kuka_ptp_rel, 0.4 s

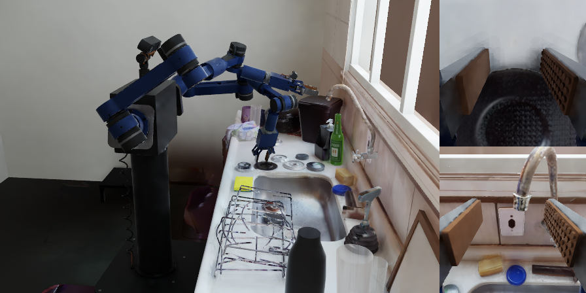R joints 37 75 -72 52 74 84, 637 -6 409, 96 7 -26, 8 -100 0, 54. L joints -4 70 -60 82 -103 10, 424 254 16, -18 37 -91, 90 44 0, 43. Torso joints 0. Base. Camera 571 -1697 790, -16 92 -34, 98 18 0

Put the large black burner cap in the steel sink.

R: GRIP(55.4)
L: PTP_REL {A1 -1.29, A2 5.81, A3 5.55, A4 2.86, A5 0.16, A6 8.97}
L: GRIP(44.1)
